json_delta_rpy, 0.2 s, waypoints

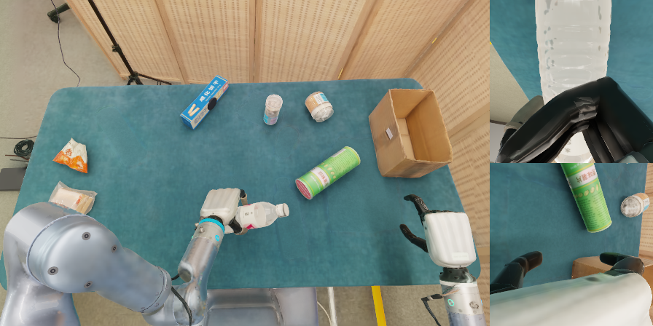R 344 -381 181, 58 31 -76, 78 6 62, 64, tips 0 88 128, -9 139 142, -18 81 92, -32 81 77, -46 84 65. L 348 -1 110, -17 -58 -80, 98 -3 -18, 58, tips 7 85 128, 23 137 148, 26 73 91, 37 79 72, 53 79 64. Camera 221 -15 798, 37 2 -93, 1 -100 -1

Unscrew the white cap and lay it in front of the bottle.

{"right": {"position": {"x": 2.9, "y": 128.3, "z": 23.3}, "rotation": {"roll": -36.8, "pitch": -7.8, "yaw": 8.5}}, "left": {"position": {"x": 38.2, "y": -55.4, "z": 38.0}, "rotation": {"roll": -48.6, "pitch": -5.0, "yaw": 12.4}, "grip": 0.14, "thumb": {"thumb_x": 0.2, "thumb_y": -0.8, "thumb_z": 0.7}, "index": {"index_x": 0.0, "index_y": 0.4, "index_z": 0.0}}}
